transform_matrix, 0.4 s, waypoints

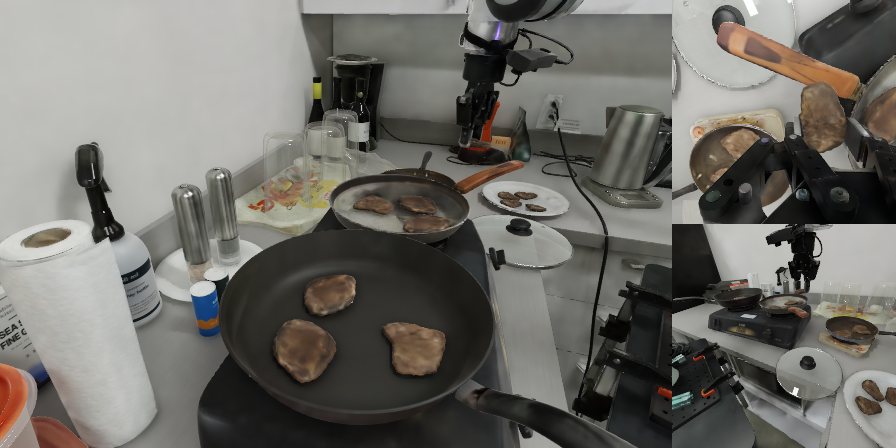R 542 -122 260, 0 1 -100, 8 100 1, 42. Camera 257 649 481, 56 -68 -48, -77 -64 1
matrix: -0.997 0.075 0.001 0.542 0.075 0.997 0.006 -0.122 0.000 0.006 -1.000 0.260; gripper: 0.042

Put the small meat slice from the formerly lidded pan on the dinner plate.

matrix: -0.687 0.727 -0.004 0.512 0.727 0.687 -0.015 -0.224 -0.008 -0.014 -1.000 0.243; gripper: 0.002
